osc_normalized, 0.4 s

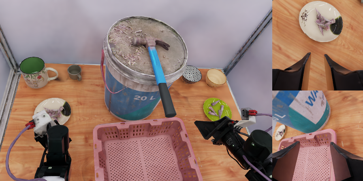R 300 -190 231, 93 28 -25, 10 -83 -55, 61. L 341 337 103, 82 34 -46, 47 -86 21, 28. Camera 6 193 867, 56 -19 -81, -10 -98 16

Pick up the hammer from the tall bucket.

[0.074, 0.238, 0.379, 0.633, 0.050, 0.065, -0.35, 0.098, 0.138, 0.005, -0.181, 0.347, 0.592, 0.38]
